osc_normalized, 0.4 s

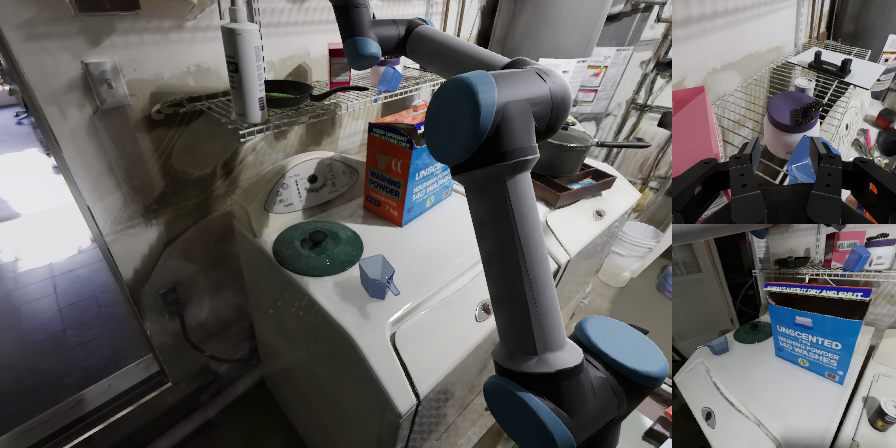R 818 -218 445, 45 -76 -47, -85 -53 4, 46. Camera 19 537 564, 65 -51 -57, -61 -79 1

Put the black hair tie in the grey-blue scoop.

[0.085, -0.234, -0.019, -0.049, -0.071, -0.329, -0.08]
